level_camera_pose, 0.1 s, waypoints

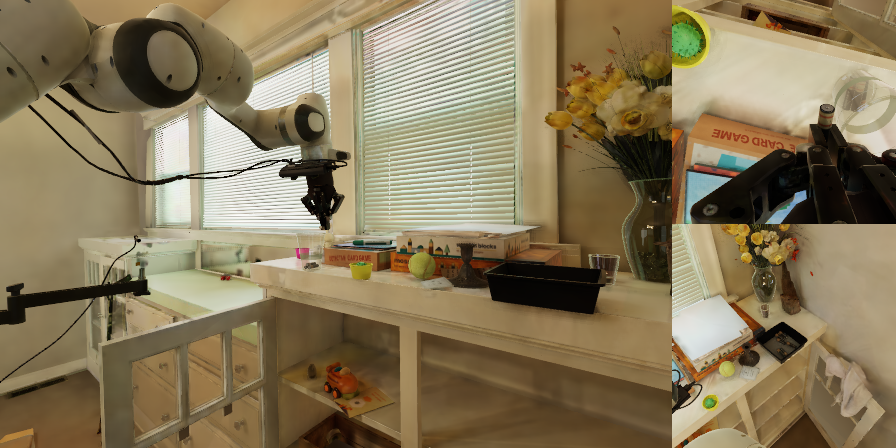R -31 31 925, 9 98 16, -88 0 47, 9. Camera 164, 0 3 100, 100 2 0
R492508481509598516412500547009

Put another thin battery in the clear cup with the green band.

R485506491510597521411500545000
